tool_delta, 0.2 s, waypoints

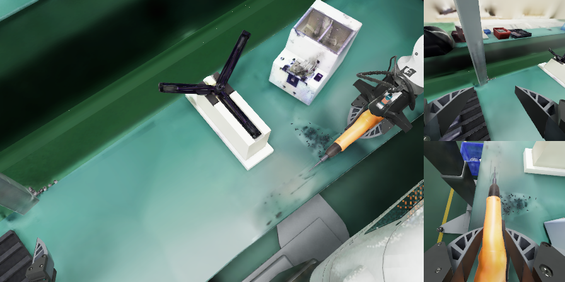R 341 818 377, -36 90 -26, -66 -4 75, 35. L -317 640 74, -20 57 79, 96 -4 27, 90. Camera 860, 0 92 39, 100 0 0

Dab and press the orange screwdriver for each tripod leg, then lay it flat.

R510503491491497498465
